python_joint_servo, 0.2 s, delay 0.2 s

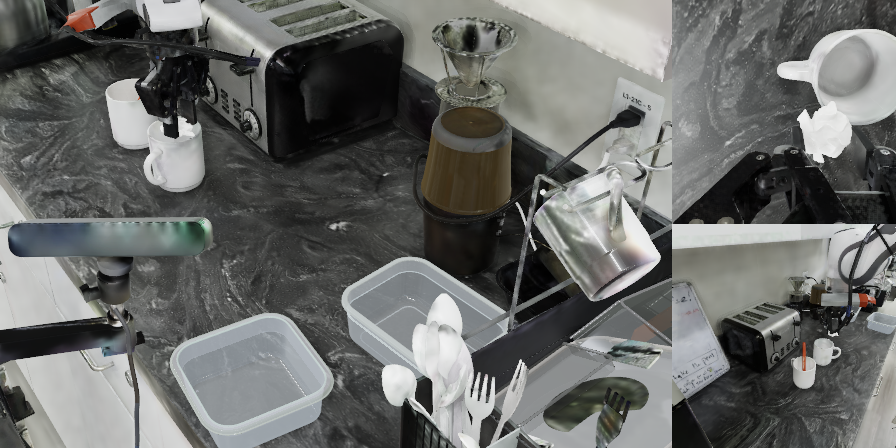R joints 13 6 -16 -129 1 134 57, 529 -34 128, -1 -1 -100, 88 47 -1, 38. Camera 91 -1063 761, 45 66 -59, 83 -56 0
arm.servo_j([0.223, 0.102, -0.285, -2.248, 0.012, 2.332, 0.987])
arm.gripper.move(0.038)

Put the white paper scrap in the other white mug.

arm.servo_j([0.248, 0.131, -0.248, -2.243, 0.028, 2.364, 0.904])
arm.gripper.move(0.000)
